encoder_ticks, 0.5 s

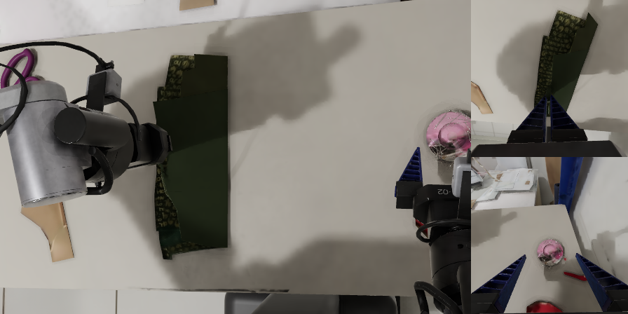R joints 23 -22 -10 -144 -23 61 -82, 334 -319 63, 79 -1 -62, -2 -100 -1, 103. L joints -86 58 -75 -112 87 81 3, 335 121 91, 5 0 -100, 21 -98 1, 9. Camera 296 -211 839, 4 26 -96, 1 -97 -26
2312,1795,1933,413,1782,2747,1111,103,1072,2711,1197,779,3036,2971,2079,9

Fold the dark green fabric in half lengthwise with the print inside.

2312,1795,1933,413,1782,2747,1111,103,1176,2726,1192,812,2976,2928,2129,0
